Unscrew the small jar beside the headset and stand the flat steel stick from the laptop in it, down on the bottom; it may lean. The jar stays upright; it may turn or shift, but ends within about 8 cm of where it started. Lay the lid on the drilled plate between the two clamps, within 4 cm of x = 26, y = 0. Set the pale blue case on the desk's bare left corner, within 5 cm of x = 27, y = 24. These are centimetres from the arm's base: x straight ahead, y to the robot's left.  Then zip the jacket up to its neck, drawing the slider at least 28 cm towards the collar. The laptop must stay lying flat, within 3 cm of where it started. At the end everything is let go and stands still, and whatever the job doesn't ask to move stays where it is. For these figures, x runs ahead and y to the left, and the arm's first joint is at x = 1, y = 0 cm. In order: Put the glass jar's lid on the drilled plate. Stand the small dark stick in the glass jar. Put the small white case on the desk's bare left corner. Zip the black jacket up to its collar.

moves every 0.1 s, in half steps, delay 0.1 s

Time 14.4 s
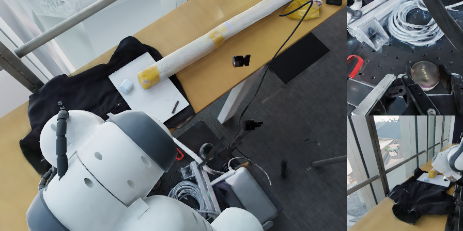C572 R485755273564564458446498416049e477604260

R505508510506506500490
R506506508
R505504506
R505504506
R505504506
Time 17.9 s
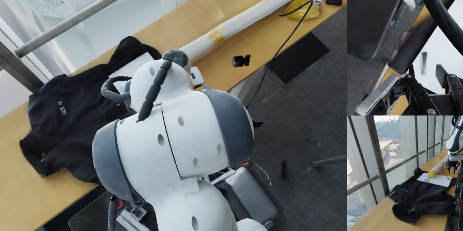C572 R503755344501600499408502539040e500600272

R488498505
R491500503
R495500503
hold
hold
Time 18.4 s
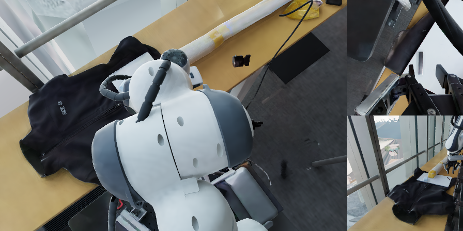C572 R501754345500600499409500540040e500600272

hold
hold
hold
hold
hold
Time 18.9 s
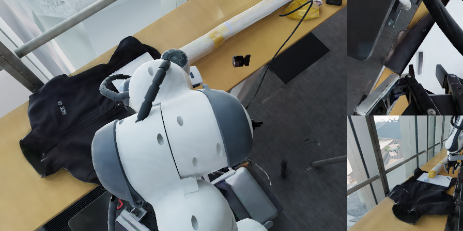C572 R501755345500600499408500539040e500600273

R497518491
R492536485
R489558480500498500494
R491574481503498499494
R498570487
R502558494
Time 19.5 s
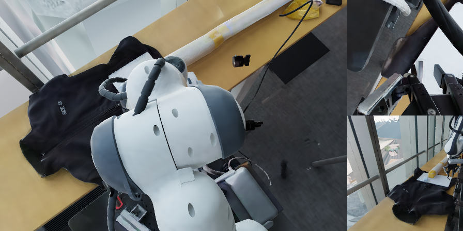C572 R499762342500600499408500539034e498604276

R501542503
R500532508
R500526508
R500524508
R500518506
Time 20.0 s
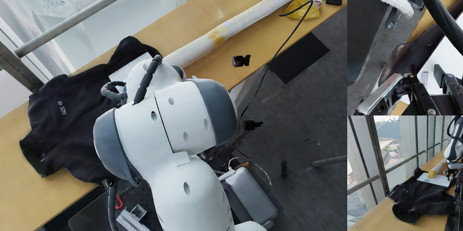C572 R500770341500600499408501539034e497609281

R500512506
R501512504
R501512504
R501512504
R501512504
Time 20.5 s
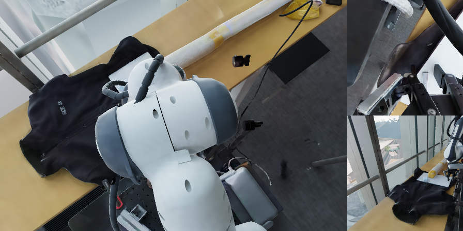C572 R499770341500600499408500539034e498610282

R501512503
R501510503
R501510503
R501502503
R501494503
R501494503
R502496501
R502496501500500500467
R502496501500500500467
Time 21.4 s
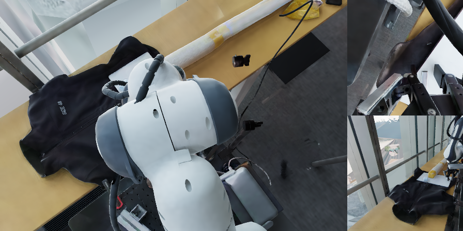C572 R499770341500600499408500539032e498610282

R503496499500500500470
R503496497500500500479
R504498495500500500489
R504498495500500500491
R504498495500500500491
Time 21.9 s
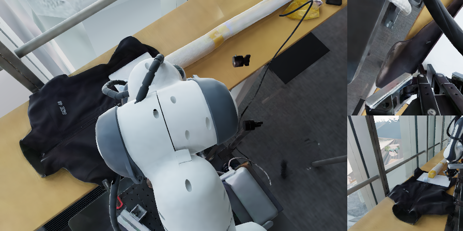C572 R499770342500600500408500539010e498609281

R504498495500500500491
R502498494
R501498496
R501498496
R501498496
R499498496
R499498496
R502476492496498499491
R505454491494496500491
R516416482482488499491
R527382475469480499491
R536360465457470497491
R540352458451466497491
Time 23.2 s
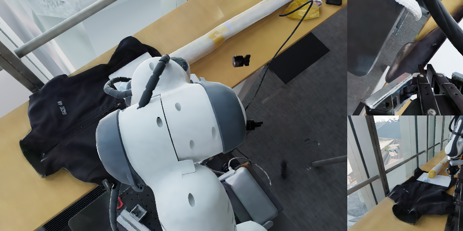C572 R503760337500599487405504531010e500604277

R538376464444462497491
R539404470440458496491
R538430478437454493491
R542448486436452491491
R549458492435452488491
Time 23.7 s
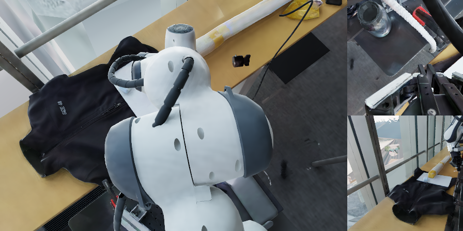C572 R508742328505589456400508505010e504598272

R552462495433452488491
R551464497433452488491
R549462498433452488491
R545464503439456487491
R540466506445460487491
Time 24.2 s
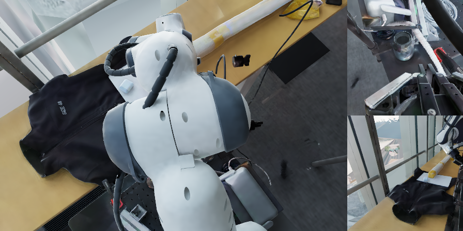C572 R515734321523564427404503472010e501608281

R533472514460470488491
R526476518473478487491
R520480525485486489491
R515480526493492489491
R511482526497494489491
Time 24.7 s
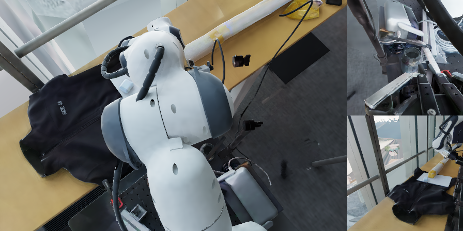C572 R519732318536547419410496457010e497617287

R509482524499496489491
R509482524500496487491
R510484522500496487491
R506488521501498490491
R504494514502498492491
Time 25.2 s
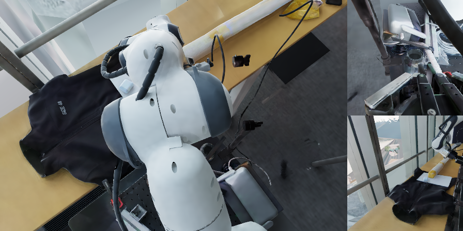C572 R520730320538546420410497456010e497618288

R501498509502500494491
hold
hold
hold
hold
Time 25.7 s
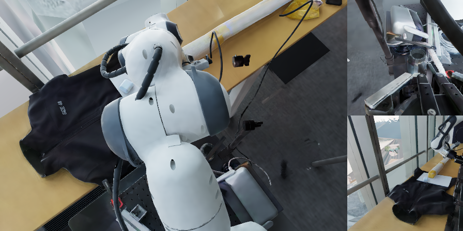C572 R520730322540545420410500456010e497619288

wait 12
R510496476496500499491
R518494455491500495491
R534490425485500493491
R545486403482500490491
R553482391480500490491
R554480385480500490491
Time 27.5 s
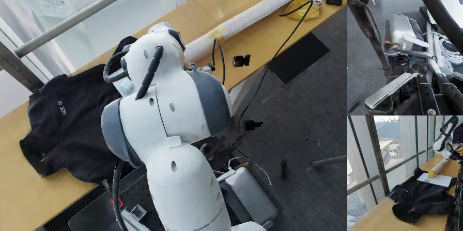C572 R524730313541537417410500456010e497618288

R550488398482500490491
R544496411486500491491
R530518444492500493491
R518536470
R511550493
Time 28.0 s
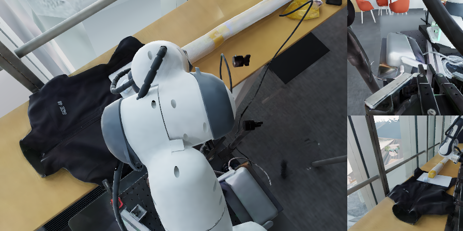C572 R531729297542525413410499456010e498616287

R506560502
R503564505
R499566510
R496562513
R493556515
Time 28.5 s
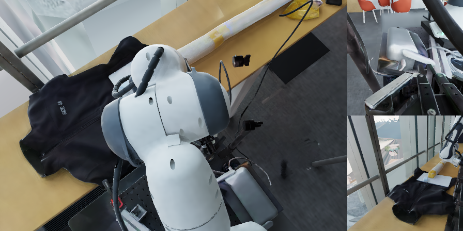C572 R533737296544524414411499455010e497620289

R492544512
R493534510
R491526508504504499491
R492522506504506501491
R492520504504506501491
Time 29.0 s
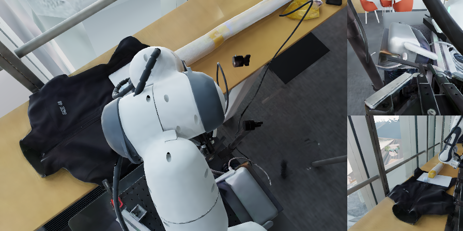C572 R533740297545524414411500454010e496624291

R492518504504506501491
R495516503
R499512504
R501508503
R504504501
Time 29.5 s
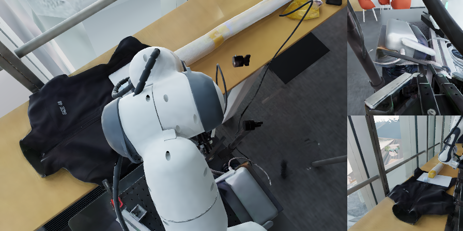C572 R531742297543525413411500455010e495625291

R504500501
R504498501
hold
hold
hold
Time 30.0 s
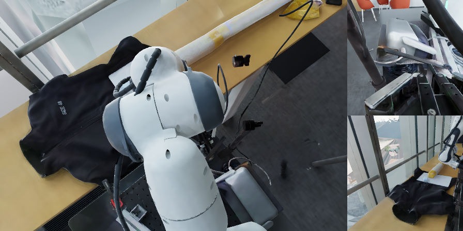C572 R532743298543525413410500456010e496625292

hold
R499496497500498500517
R499496497500498500517
R499496497500498500516
R499496497500498500507
R488480511
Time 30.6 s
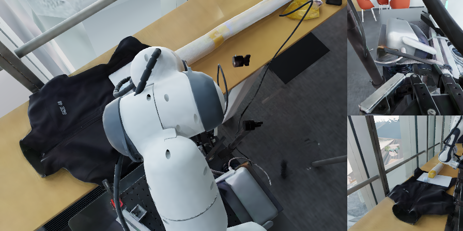C572 R532743298543525413410500456026e496625292

R479462527502500501500
R446454554517510499508
R417448579530520497508
R390452598541530496514
R379456607545534495508
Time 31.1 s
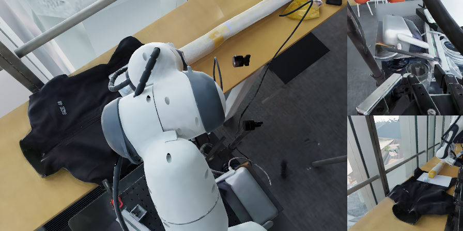C572 R522739308536537414407505463036e496622290

R380470605552538493512
R388484599555542492506
R393504595559544491512
R398514594562546490507
R398518592564546490511
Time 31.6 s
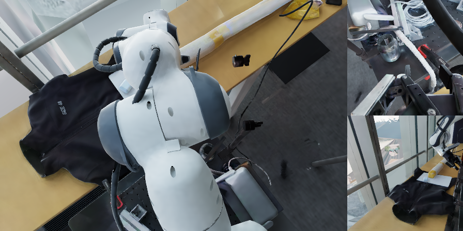C572 R500737328516566427402516493056e496615285

R398520588564546490506
R400520580563546492512
R401518576563546492507
R402520572563546492512
R405522571561546492506
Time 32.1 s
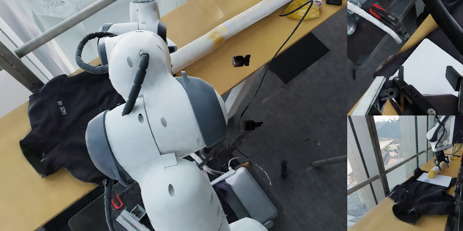C572 R481741347503589455405516525070e493610280

R403530571556542494507
R404538575552540495500
R411546571544534495500
R419554571535528494500
R441554557525520495500
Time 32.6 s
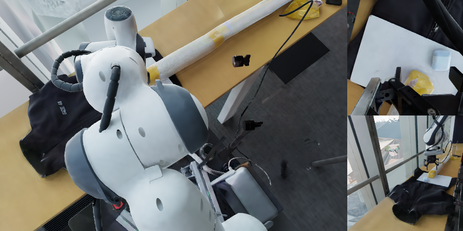C572 R460746363498600491416503555078e485610276

R455548551518512495500
R476536537510506495500
R490524526506504495500
R495514515
R497510510
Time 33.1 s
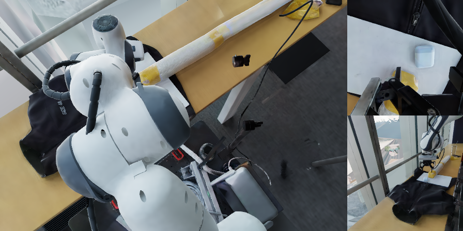C572 R455751369499600499420500560078e480616277

R498510506
R497510503
R497512503
R497510501
R499506502
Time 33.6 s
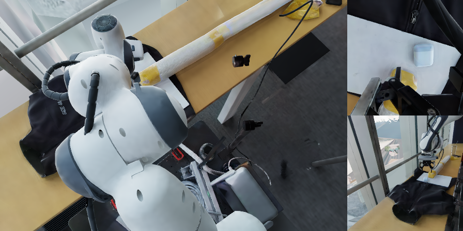C572 R454752370500600499420500560078e480616277

hold
hold
hold
hold
hold
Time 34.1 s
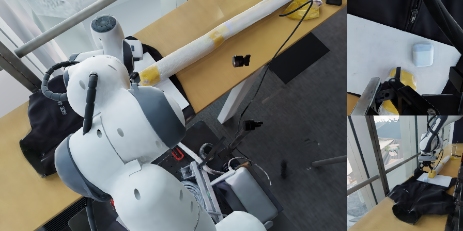C572 R454752370501600500420501560078e479618278

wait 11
R495518496499496502494
R489538496499492502494
R486570498499490502492
R485598502500490500500
R491602510502492501500
R493596517504494501500
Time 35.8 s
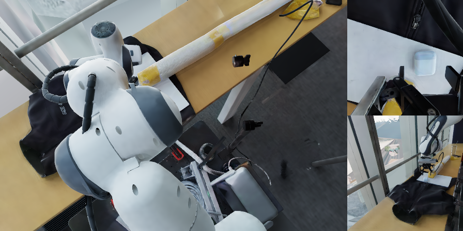C572 R453761367501600498418502558068e477621279

R494576521503494503500
R494560521503496503500
R494540521503496503500
R492526520503496503500
R492518519503496503460
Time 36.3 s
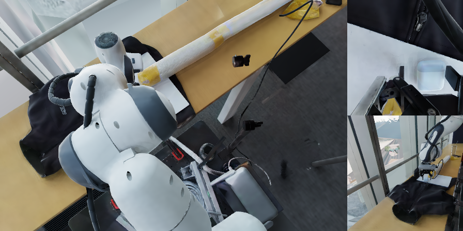C572 R453770368502600498418502557068e476628282

R491514516503496503460
R493514515503496503460
R494514513501496503460
R496514511501496503460
R498514508501498503460
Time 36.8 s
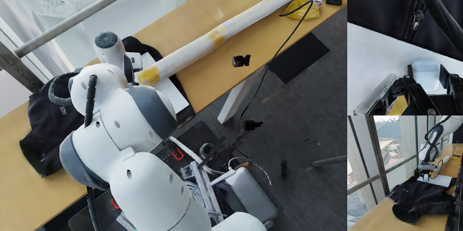C572 R452770369501600499417501556044e476629283

R499514504500498500460
R499512502500498500460
R500512500
R501512498
R501512498
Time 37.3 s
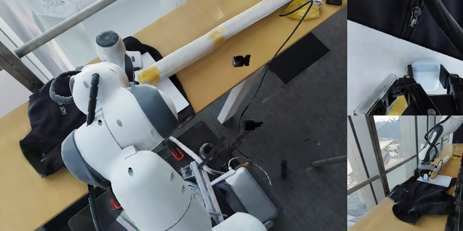C572 R452770370500600499417500556044e476629283

R501512498
R500488492
R500462487
R496428457500492500490
R491394426500484500490
R489364386499476497490
R490346355499472497490
R497354325499468496490
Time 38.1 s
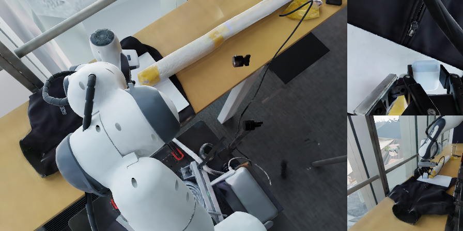C572 R447758363498600500412498548044e478618276

R503368308499464496490
R509400294499460496490
R512426286499456496490
R513452282501454496490
R510468283501454496490
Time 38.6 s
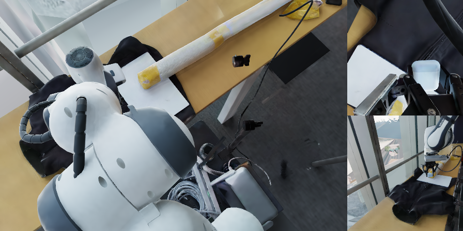C572 R442743336499600499404499528044e483600260

R508476285501454498490
R503478285501454498490
R502478289500454500490
R502478291500456500490
R501478293500458500490
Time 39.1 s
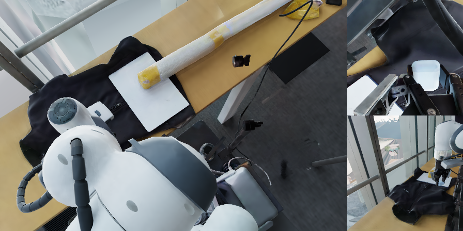C572 R437742297501600499400501495044e490590245

R500480295502458501490
R500488297502458501490
R501496299501460503490
R504516311499464502490
R505534321500466500490
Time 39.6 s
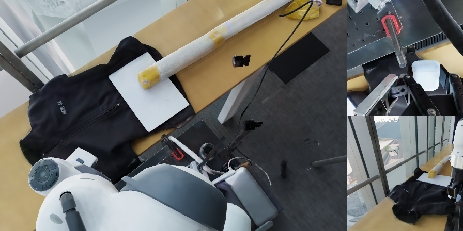C572 R432742265500600499405500470044e493586236

R509550361501474498490
R512564395501482498490
R516568440503490499490
R520568470
R519560487
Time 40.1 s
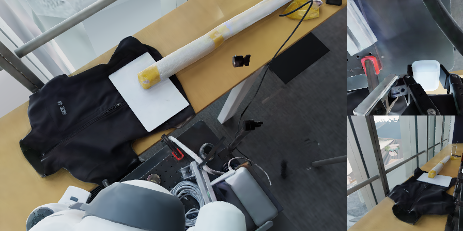C572 R431752243499600499410499456044e485589232

R515550492
R511536493
R509528492
R509522492
R509520492
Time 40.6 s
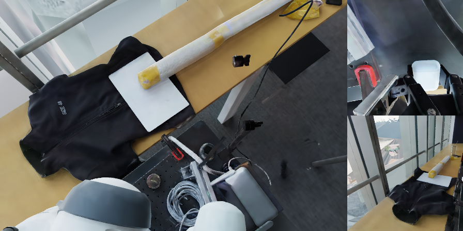C572 R431759243499600500410499455044e477594233

R509512490
R509508490
R509502490
R511498491
R511498491
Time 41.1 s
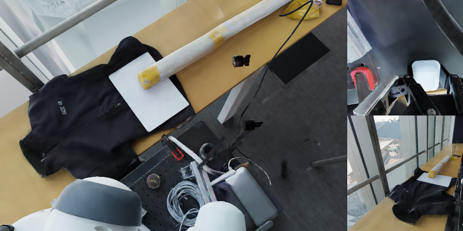C572 R431762243500600500410499455044e474596233

R512498489
R511498491
R513498493
R511496497
R510496503
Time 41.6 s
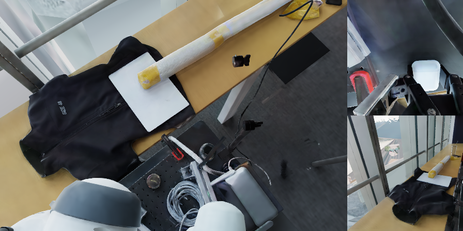C572 R432762242500600500410500456044e474596233

R505496504
R505494504
R503494503
R502494501
R498494499
